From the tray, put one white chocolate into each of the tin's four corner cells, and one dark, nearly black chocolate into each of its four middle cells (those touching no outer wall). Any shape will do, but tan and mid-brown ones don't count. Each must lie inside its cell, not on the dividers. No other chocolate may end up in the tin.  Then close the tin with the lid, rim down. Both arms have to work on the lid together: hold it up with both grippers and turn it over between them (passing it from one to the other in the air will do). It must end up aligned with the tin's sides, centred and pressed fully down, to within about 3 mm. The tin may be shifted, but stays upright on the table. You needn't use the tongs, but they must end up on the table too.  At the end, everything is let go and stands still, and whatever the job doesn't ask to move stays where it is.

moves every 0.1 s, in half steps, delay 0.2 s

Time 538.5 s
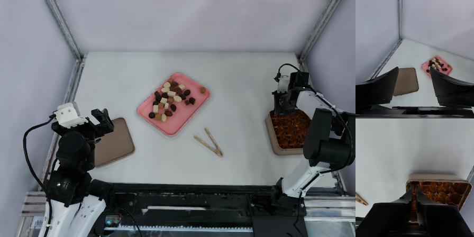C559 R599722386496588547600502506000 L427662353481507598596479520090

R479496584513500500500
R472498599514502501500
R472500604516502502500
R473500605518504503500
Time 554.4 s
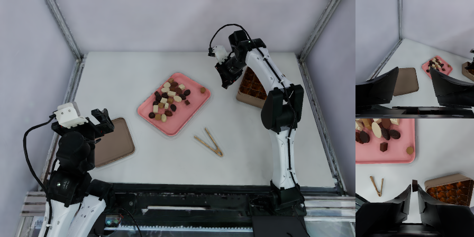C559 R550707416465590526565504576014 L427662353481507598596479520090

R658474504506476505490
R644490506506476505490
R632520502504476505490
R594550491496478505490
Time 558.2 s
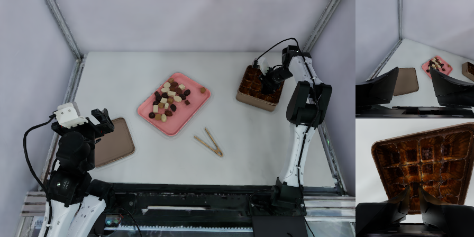C559 R593727420454586523553506584020 L427662353481507598596479520090

R502440507515500496500
R502416507520500497500
R503404510524500495500
R501408508517502498500
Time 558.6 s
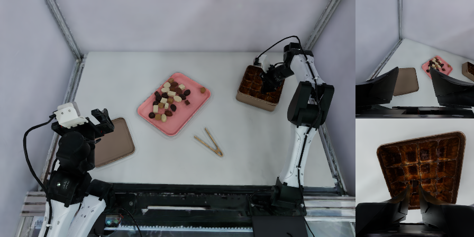C559 R594722420455585527553501585020 L427662353481507598596479520090

R501420506510502500500
R480454497494508508500
R458480486479516514500
R426504472475526513500
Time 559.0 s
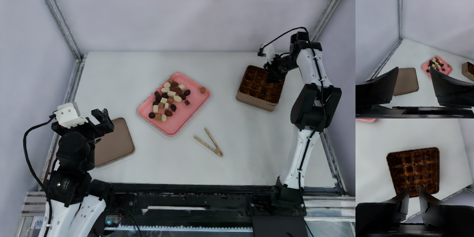C559 R594706423456582538553490584020 L427662353481507598596479520090

R404516465476532512500
R379518461481542508500
R376500471494552501500
R371490485502564497506
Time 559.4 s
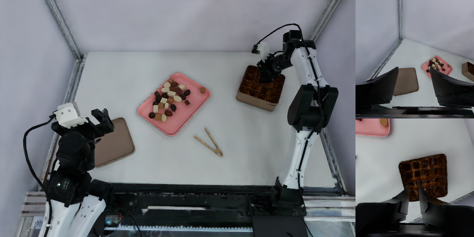C559 R582706418453582533559502581020 L427662353481507598596479520090

R368490493506572495506
R366496499506578495507
R366504499506582495500
R368508495505586496500
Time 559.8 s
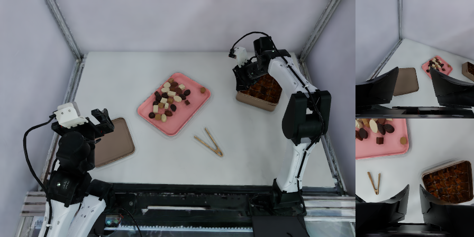C559 R557704409460583538573504568025 L427662353481507598596479520090

R372508493505588496500
R373504492506588495500
R374504495506588495500
R377524500506586495500
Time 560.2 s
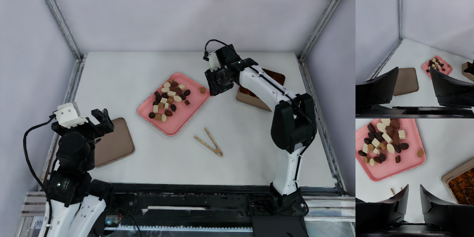C559 R531704403472584546589504546027 L427662353481507598596479520090

R389556494502584491500
R427598490497576488507
R455620496496566485507
R488616503499554484505
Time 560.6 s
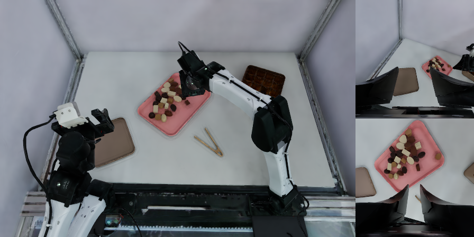C559 R505702399484582555598506519028 L427662353481507598596479520090

R500598513504544485500
R510564523507532488500
R513536525510524490500
R513522525510518490500
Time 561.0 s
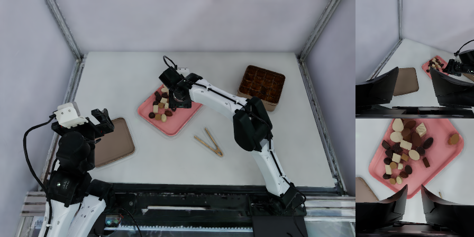C559 R498717395497585552600504501034 L427662353481507598596479520090

R512520524510514490500
R512520524510514490500
R513520522508512489500
R513520520508510489500
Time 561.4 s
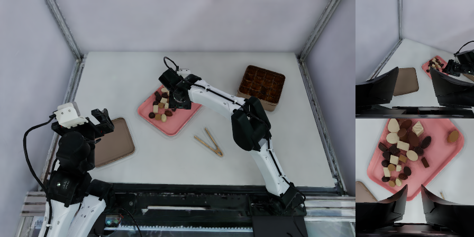C559 R498718396499585552600504496034 L427662353481507598596479520090

R512518514506508489500
R511510508505504494500
R505500506
R500494503
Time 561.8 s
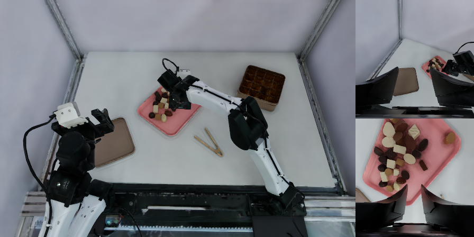C559 R499721398504584554600500492034 L427662353481507598596479520090

R500494500
R498496499
R498496499
R500496497
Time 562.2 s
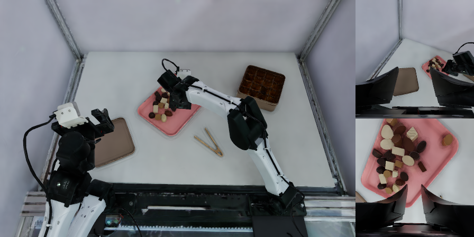C559 R500721399506583556600499491034 L427662353481507598596479520090

R500496497
R500498497
R501498496
R501498496
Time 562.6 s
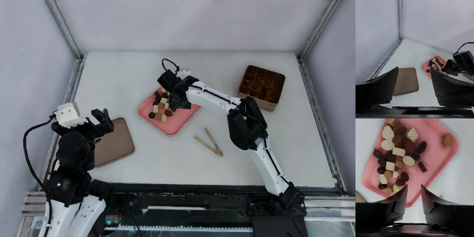C559 R500721399505583556600499491034 L427662353481507598596479520090

R501498496
R500494497
R498492499
R498492499
R498492499
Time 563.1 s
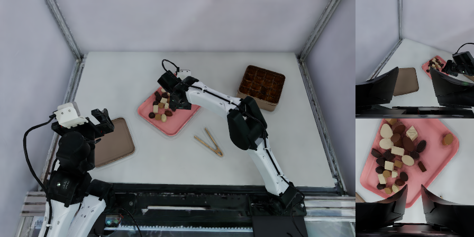C559 R500722398506583555600499491034 L427662353481507598596479520090

R498492499
R499464504500494500500
R500438507500488500500
R503434525500460500500
R510440543499432502500
R517464550497410500500
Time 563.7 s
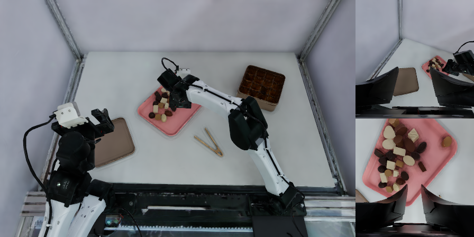C559 R499718399504583556600499495034 L427662353481507598596479520090

R522486564500400500500
R518526569498398499500
R508554566500396500500
R497572558499416502500
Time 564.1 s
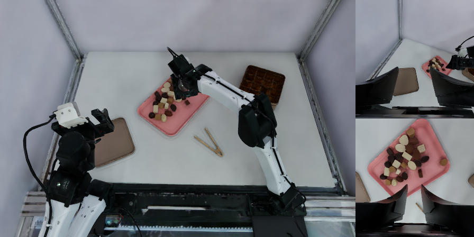C559 R503711406483583553595500531034 L427662353481507598596479520090

R491588551499436502500
R487576533499460502500
R486552519498476503500
R485528516499486504500
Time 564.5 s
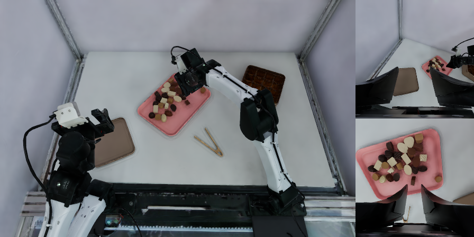C559 R506717413467584543578499562034 L427662353481507598596479520090

R488522516499492504500
R491524516499496504500
R493528512
R497530510
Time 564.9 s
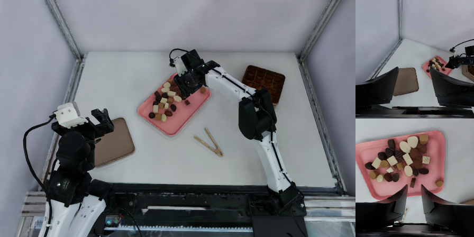C559 R504718414463583541573499568034 L427662353481507598596479520090

R501522508
R502508507
R501494506
R499488504
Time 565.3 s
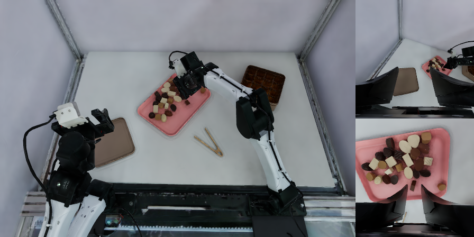C559 R504723414462584539573501569034 L427662353481507598596479520090

R497492500
R498494499
R498494499
R498494499
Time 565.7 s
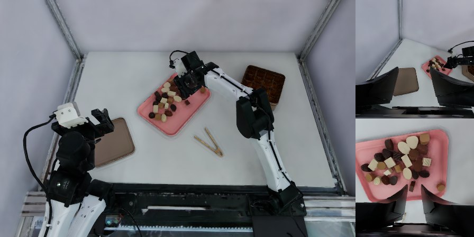C559 R504723415462583540573501568034 L427662353481507598596479520090

R498494499
R500496497
R500498497
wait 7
R503502500501498498512
R504506501501496496512
R504514501502494494500
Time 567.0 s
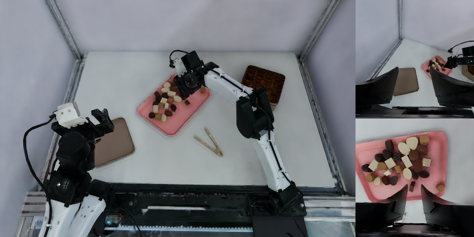C559 R504722416461583540573501568035 L427662353481507598596479520090

R505520504503492492493
R505530504502494494493
R505542504501496496494
R503554502
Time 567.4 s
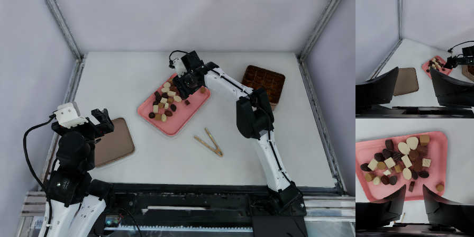C559 R504722416461583540571499570041 L427662353481507598596479520090

R504564498
R504566498
R503562500
R502552501
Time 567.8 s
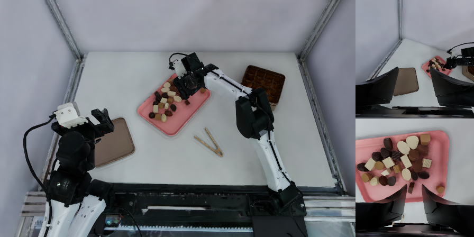C559 R504725416461583541571499571039 L427662353481507598596479520090

R503548500
R504546498496498495500
R505546496496498495500
R500546500495498496500
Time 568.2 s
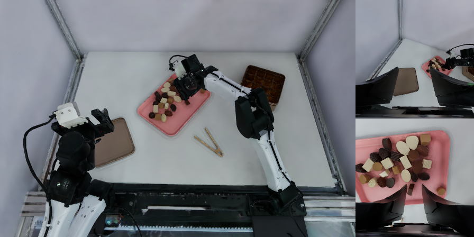C559 R504726416461582542571498571039 L427662353481507598596479520090

R494546505495498496500
R486542509493496500500
R480526517494496501500
R480510517495496504500
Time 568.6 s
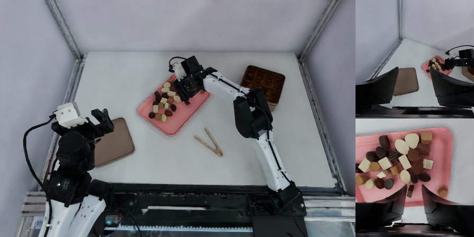C559 R503730417461583541571498571039 L427662353481507598596479520090

R482510507493496502500
R491516496490496500500
R496520489491496498500
R500520487491498498500
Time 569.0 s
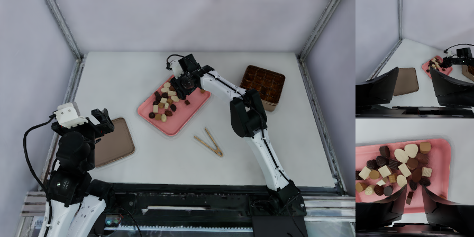C559 R500730421459581542570499571039 L427662353481507598596479520090

R502520487491498498500
R502520487491498498500
R502520487491498498500
R501520488491498498500
R502518491494498498500
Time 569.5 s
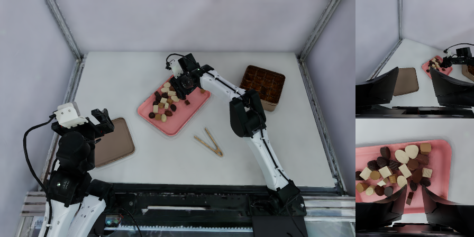C559 R500730421459581541570500572039 L427662353481507598596479520090

R502512494
hold
R499492502
R499492502
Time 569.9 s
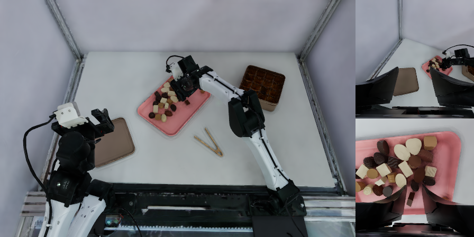C559 R500733419459584537569502572038 L427662353481507598596479520090

R499492502
R499492502
R500492503
R500492503
R499492502
R499492502
R499494502
R500494503
R500494503
R500494503
R499494502
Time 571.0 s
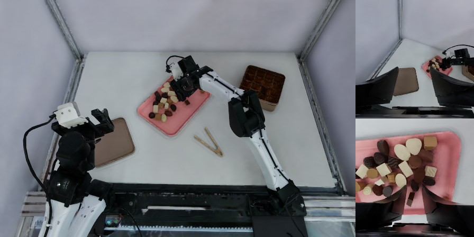C559 R500733419459583537569501572038 L427662353481507598596479520090

R499494502
R499494502
R499494502502500501470
R499494502502500501470
R499494502500500500479
R499494502500500500484
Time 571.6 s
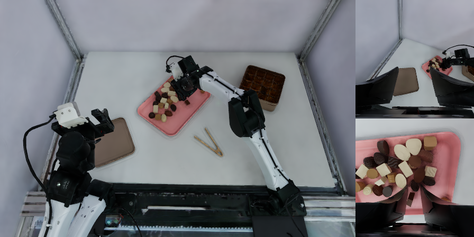C559 R500733419459583537569501572028 L427662353481507598596479520090

R499494502500500500484
R499494502500500500484
R499494502
R499494502
R499468502
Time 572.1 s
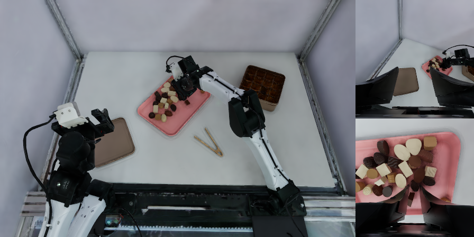C559 R500733419459583537569501572026 L427662353481507598596479520090

R500446500
R501420498
R502408497
R529408495498508499490
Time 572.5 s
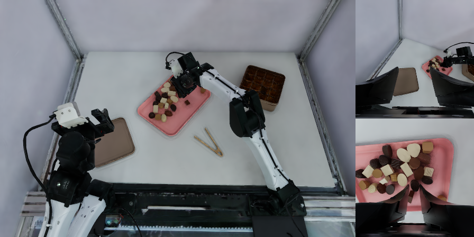C559 R499727420458582539569501572026 L427662353481507598596479520090

R556420492496518499490
R608462489488534496490
R649464502490550497490
R678472517491562498490
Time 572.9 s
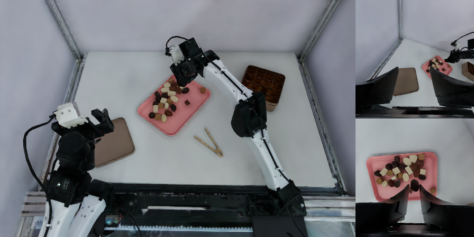C559 R501709421457579543570500571026 L427662353481507598596479520090

R686474533498568499490
R679490538500570500490
R676508533497570498490
R673516530495570496490
